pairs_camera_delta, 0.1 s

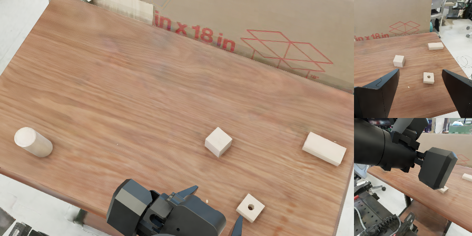R 43 108 536, 49 -44 76, 82 52 -23, 59. Camera 667, 0 -43 -91

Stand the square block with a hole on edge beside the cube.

position x=+32 y=+22 z=+44 rotation rx=+1.4 ry=+1.5 rz=+0.1 grip=-2
